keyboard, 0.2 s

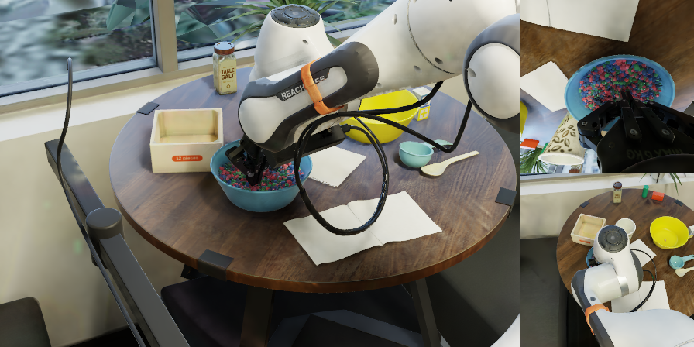R -11 713 1067, -17 95 25, -83 0 -56, 6. Camera 759, 0 55 83, 100 0 0

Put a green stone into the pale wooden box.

> a7 r21 w13 x6
